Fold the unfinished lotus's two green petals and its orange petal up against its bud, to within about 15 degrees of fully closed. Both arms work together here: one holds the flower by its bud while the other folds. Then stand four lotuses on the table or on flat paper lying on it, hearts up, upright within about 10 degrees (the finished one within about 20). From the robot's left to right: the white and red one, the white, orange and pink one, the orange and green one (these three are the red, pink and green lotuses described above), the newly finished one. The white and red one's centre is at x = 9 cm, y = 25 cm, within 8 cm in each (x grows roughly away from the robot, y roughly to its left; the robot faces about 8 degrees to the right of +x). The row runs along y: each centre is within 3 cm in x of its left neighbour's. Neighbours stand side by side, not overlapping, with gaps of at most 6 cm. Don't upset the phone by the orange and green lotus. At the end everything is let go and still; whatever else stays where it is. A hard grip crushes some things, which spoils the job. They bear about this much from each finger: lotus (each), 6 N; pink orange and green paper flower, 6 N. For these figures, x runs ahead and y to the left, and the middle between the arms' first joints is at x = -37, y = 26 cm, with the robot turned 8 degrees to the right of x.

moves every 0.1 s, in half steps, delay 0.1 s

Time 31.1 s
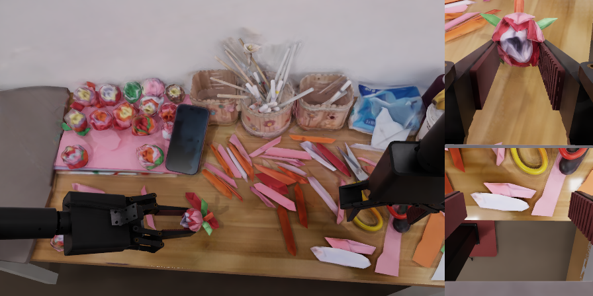C562 R550659296499600500600501493087e572627249 L470678302575564516521500402034e330640254

L510494503498502496500
L510494503500504496500e497490514
L514490505498506494500e497486520
L517486507495510492500
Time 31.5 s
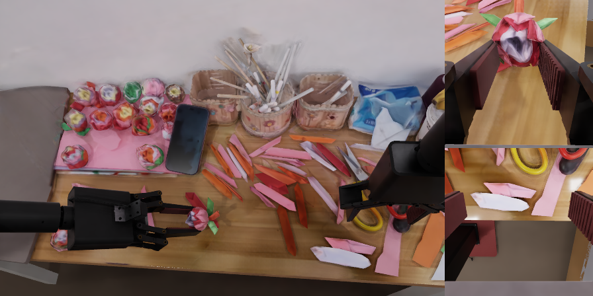C562 R550659296499600500600501493087e572627249 L472676303578562514519498402034e330639256

L516482505495510490500
L515480507495508490500
L508488505496504494500
L502496504
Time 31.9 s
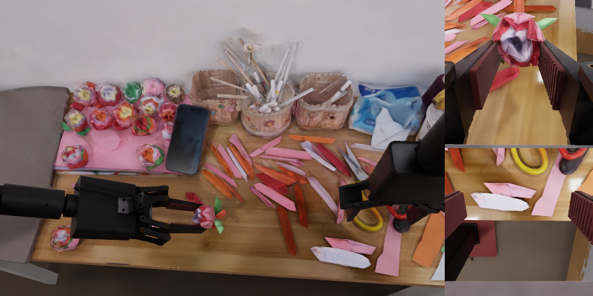C562 R550659296499600500600501493087e572627249 L475674303582557506511495401034e330637260

hold
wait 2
R498500500500498500500e500500500
R492506503500490502500e500502498
R484510505500482506500e500502496
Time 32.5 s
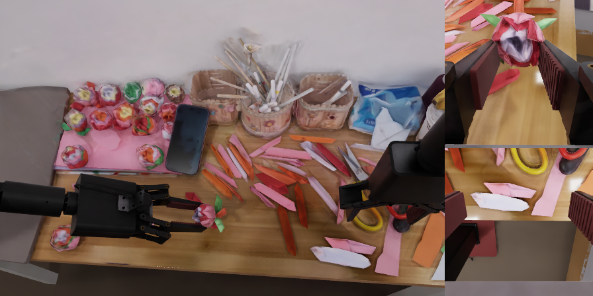C562 R550659296499600500600501495087e572627249 L475673303582557506511494401034e330636260

R475514508499474510500e500504496
R469520508499464512500e502504496
R461524509501458514500e502506494
R453526509501454516500e501506492
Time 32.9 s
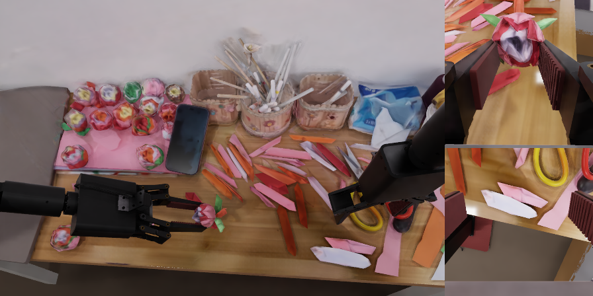C562 R544662298492600499598508519087e572627248 L475673303582557506511494401034e330636260

R446526508503450520500e501506492
R440526508506448522500e501508490
R436526507506448524500e499508490
R432526503508448527500e501508490
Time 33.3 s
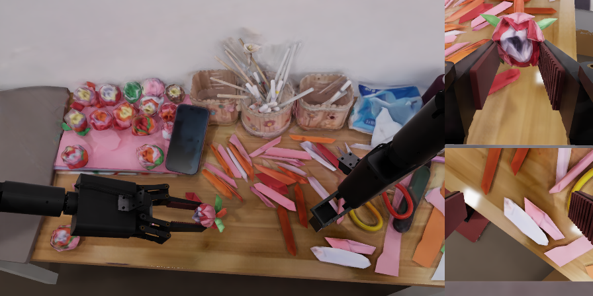C562 R532667301478597497581520555087e573629246 L475673303582557506511494401034e330636260

R430522503510448529500e501508488
R430520503512450531500e501508490
R430516503514454531500e501508488
R432514501516456531500e501508490
